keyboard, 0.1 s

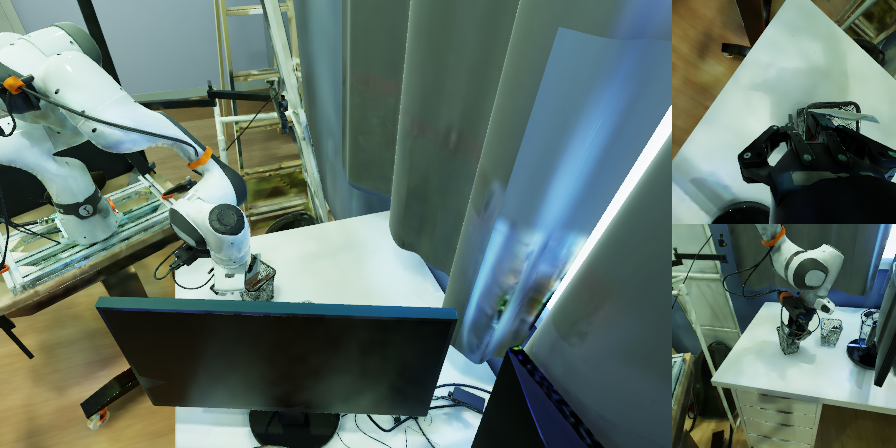R -264 841 704, -16 94 29, 62 -14 77, 33. Camera 938, 0 66 75, 100 0 0

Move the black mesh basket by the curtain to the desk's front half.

> r5 s1
